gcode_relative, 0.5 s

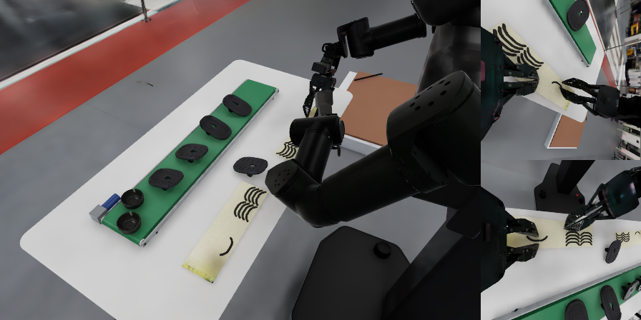R 338 -354 23, 5 46 -89, 100 -9 0, 20. L 303 -251 25, 36 -63 -69, -86 -51 2, 0. Camera 113 645 799, 33 -62 -72, -88 -47 0

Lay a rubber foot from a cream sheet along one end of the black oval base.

T1 G91 G1 X0.3 Y0.4 Z-8.8 A0.1 B-0.1 C0.2 S8.9
T2 G91 G1 X1.3 Y0.9 Z-12.7 A0.2 B-0.1 C0.0 S0.0
